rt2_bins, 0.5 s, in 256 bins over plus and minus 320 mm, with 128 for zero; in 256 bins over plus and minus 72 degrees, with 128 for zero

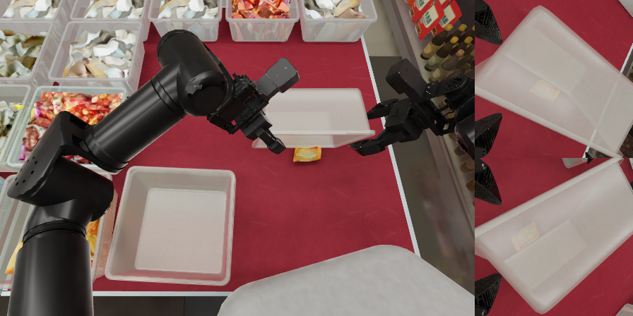R 505 -244 236, 27 41 -87, 85 -52 2, 92. L 507 -25 237, 25 -43 -87, -86 -51 0, 92. Camera 152 62 855, 41 0 -91, 0 -100 0

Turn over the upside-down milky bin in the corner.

0 162 128 123 128 128 128 0 162 128 123 128 128 128 0
